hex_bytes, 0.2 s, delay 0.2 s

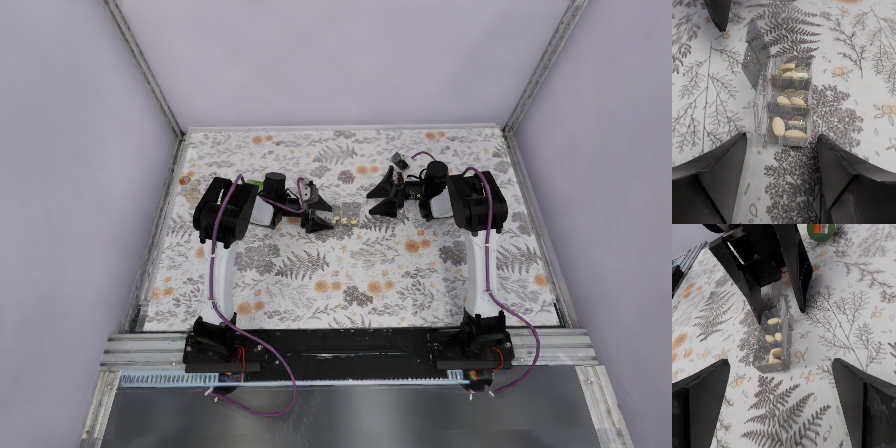R 98 905 605, -100 1 -2, -2 41 91, 86. L -24 948 580, 98 18 2, 2 0 -100, 60. Camera 966, -1 86 51, 100 1 0

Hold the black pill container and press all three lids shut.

7ED7EA89B7F280C7FF00080680E8157D081D8114F9
